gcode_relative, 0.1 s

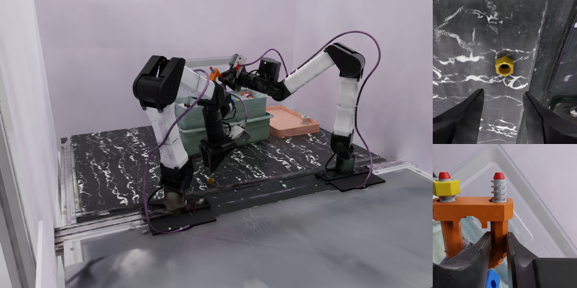R 386 -5 297, 71 68 20, 33 -57 75, 17. L 120 145 63, 2 -18 -98, -100 -6 -1, 43. Camera -919 553 583, 86 -35 -37, -38 -93 0

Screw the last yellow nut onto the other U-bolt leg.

T1 G91 G1 X0.0 Y0.0 Z0.0 A0.0 B0.0 C0.0 S0.0
T2 G91 G1 X-0.3 Y0.6 Z-8.3 A0.1 B0.1 C0.1 S43.4
